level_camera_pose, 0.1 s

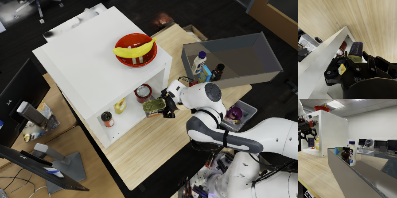R 60 922 436, -49 83 25, 7 32 -94, 65. Camera 1078, 1 89 45, 100 -1 0
R515731359451583525507532406065

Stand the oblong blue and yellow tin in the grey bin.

R539724365450582528503534406026
